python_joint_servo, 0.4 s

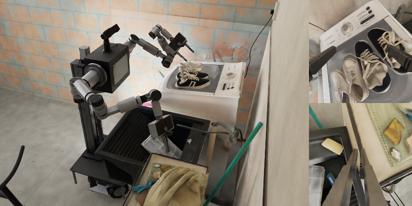R joints 2 54 11 -74 59 95 46, 576 -458 197, 38 -32 -87, -26 -94 23, 5. L joints -149 -81 118 -140 -17 142 -12, 473 378 367, 79 1 -62, -28 -88 -37, 92. Camera 870 -1474 1223, -28 78 -56, 94 34 0
right.servo_j([0.032, 0.944, 0.196, -1.293, 1.024, 1.652, 0.807])
right.gripper.move(0.005)
left.servo_j([-2.600, -1.411, 2.051, -2.447, -0.304, 2.470, -0.217])
left.gripper.move(0.092)

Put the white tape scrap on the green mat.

right.servo_j([0.040, 0.991, 0.164, -1.314, 0.996, 1.645, 0.841])
right.gripper.move(0.004)
